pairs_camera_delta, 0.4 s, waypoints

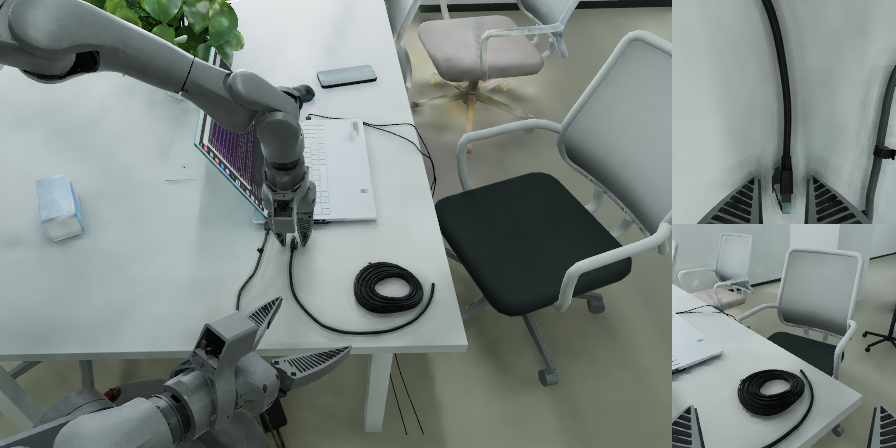R -38 149 777, 58 -25 77, 77 46 -44, 119. L -89 32 1132, 0 60 80, -100 -1 1, 32. Camera 869, 0 -68 -73

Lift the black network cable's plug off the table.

L: position x=+0 y=+3 z=+0 rotation rx=-0.1 ry=+0.2 rz=+0.0 grip=-1
